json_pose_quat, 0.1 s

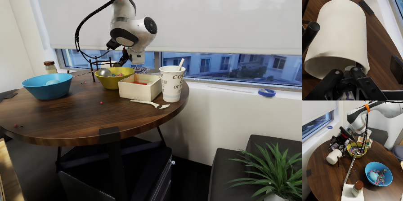R 689 275 65, 14 83 -54, 84 19 50, 44. Camera 161 -481 246, 64 64 -42, 70 -71 -2
{"arm": {"position": [0.689, 0.275, 0.065], "rotation": [0.178, -0.455, -0.752, -0.443], "gripper": 0.044}}

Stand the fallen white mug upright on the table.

{"arm": {"position": [0.688, 0.276, 0.068], "rotation": [0.184, -0.383, -0.765, -0.483], "gripper": 0.032}}
